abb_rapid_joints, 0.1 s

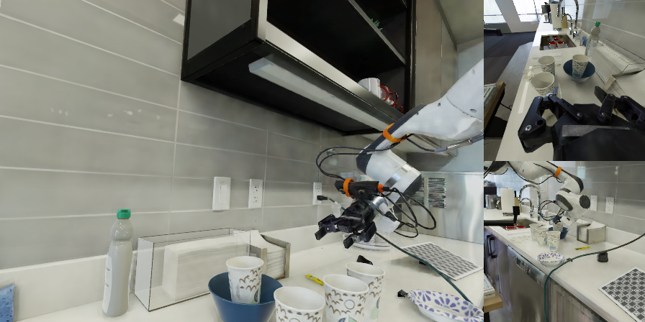R joints -21 22 -12 -104 59 89 49, 576 -86 165, 15 87 -46, 98 -18 -2, 88. Camera 237 531 316, 75 -65 7, -66 -75 6
MoveAbsJ [-20.7,22.3,-11.5,-104.4,58.8,89.1,48.6], vmax, fine, tool0;
g_MoveTo 88.0;

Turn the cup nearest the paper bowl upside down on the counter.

MoveAbsJ [-22.9,20.5,-13.9,-106.7,54.6,87.2,45.8], vmax, fine, tool0;
g_MoveTo 87.6;
